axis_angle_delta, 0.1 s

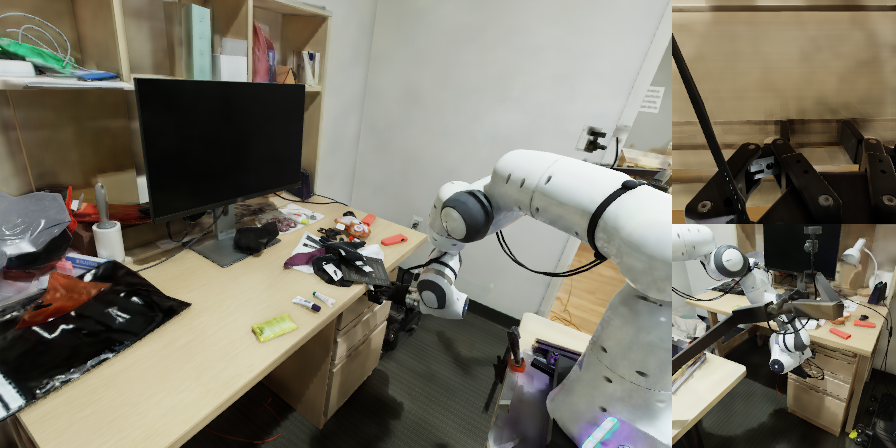R 605 -394 -133, 95 -5 -30, 6 100 3, 51. Camera 178 585 590, 47 -78 -42, -83 -55 10

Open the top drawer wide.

position: 0.1 -0.6 0.3; rotation: -0.13 -0.99 -0.09 9.3; gripper: 5.0
